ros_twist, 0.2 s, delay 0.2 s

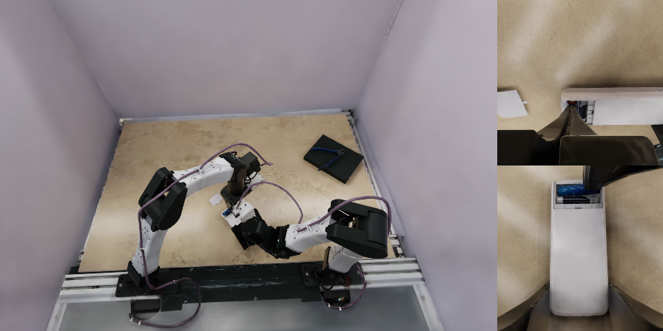R 165 -20 19, 62 51 -60, 63 -77 0, 54. L 258 28 35, 2 0 -100, -78 -63 -1, 0. Camera -182 -33 945, 56 -1 -83, -5 -100 -2

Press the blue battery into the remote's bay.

right_twist: {linear: {x: 0.000, y: 0.003, z: 0.000}, angular: {x: 0.00, y: 0.01, z: 0.01}}
right_gripper: {position: 0.014}
left_twist: {linear: {x: 0.015, y: -0.010, z: 0.170}, angular: {x: -0.13, y: -0.13, z: 0.00}}
left_gripper: {position: 0.000}
